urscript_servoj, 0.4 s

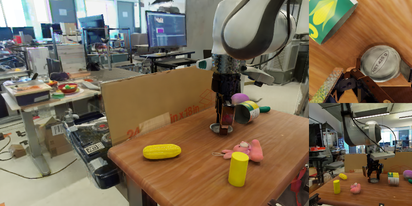R joints -16 39 9 -115 -14 153 -41, 591 -54 10, 0 0 -100, -71 70 0, 65. Camera 264 424 285, 77 -55 -33, -59 -81 -2
servoj([-0.2716, 0.6749, 0.1651, -2.0068, -0.2363, 2.6680, -0.7186])
rq_move(67)

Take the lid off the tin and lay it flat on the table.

servoj([-0.2708, 0.6731, 0.1637, -2.0100, -0.2382, 2.6695, -0.7190])
rq_move(28)
